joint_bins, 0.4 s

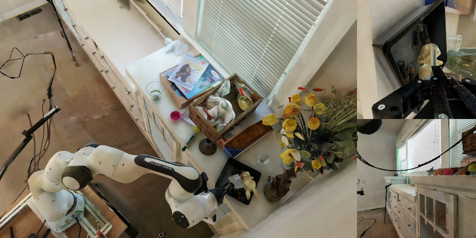R joints -13 38 -57 -81 90 125 6, 582 -617 91, 80 -21 -56, 56 -9 82, 2. Camera 239 -595 1245, 34 29 -89, 66 -75 0

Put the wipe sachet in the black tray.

127 129 129 128 129 128 126 6
